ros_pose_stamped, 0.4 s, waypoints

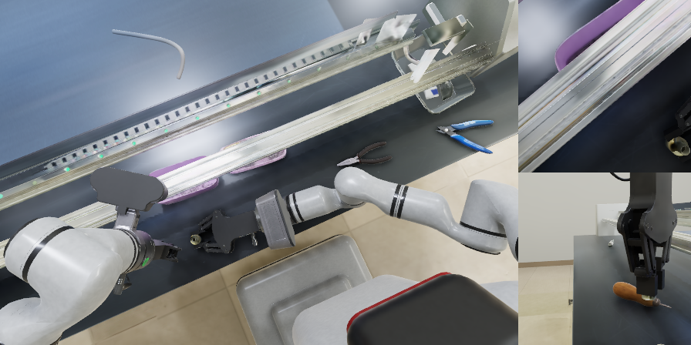R 259 204 16, 12 95 -29, 99 -13 -1, 20. L 267 259 82, 1 0 -100, -65 -76 -1, 13. Camera 207 90 716, 18 -8 -98, -40 -91 0
right_pose: {position: {x: 0.2588, y: 0.2041, z: 0.0155}, orientation: {x: -0.604, y: -0.528, z: -0.446, w: 0.396}}
right_gripper: {position: 0.0199}
left_pose: {position: {x: 0.2670, y: 0.2595, z: 0.0816}, orientation: {x: -0.938, y: 0.346, z: -0.003, w: 0.002}}
left_gripper: {position: 0.0134}

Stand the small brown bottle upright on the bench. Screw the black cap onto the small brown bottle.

right_pose: {position: {x: 0.2586, y: 0.2041, z: 0.0153}, orientation: {x: -0.605, y: -0.528, z: -0.447, w: 0.396}}
right_gripper: {position: 0.0077}
left_pose: {position: {x: 0.2638, y: 0.2282, z: 0.0749}, orientation: {x: -0.938, y: 0.347, z: -0.004, w: 0.001}}
left_gripper: {position: 0.0101}
